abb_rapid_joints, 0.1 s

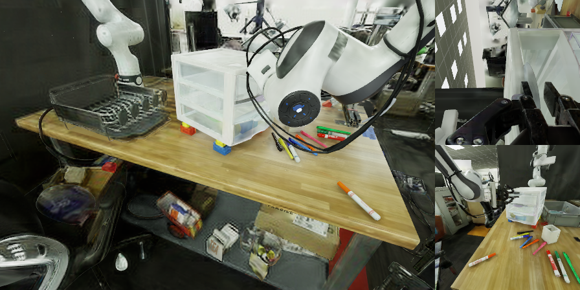R joints 31 27 -10 -121 -120 115 63, 703 73 284, 84 -53 -7, -6 4 -100, 17. Camera 180 530 445, 74 -39 -54, -46 -89 1
MoveAbsJ [30.8,27.2,-10.1,-121.1,-119.7,115.4,63.2], vmax, fine, tool0;
g_MoveTo 17.0;

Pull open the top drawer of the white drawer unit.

MoveAbsJ [30.9,26.9,-10.1,-121.6,-119.8,115.2,63.4], vmax, fine, tool0;
g_MoveTo 0.5;
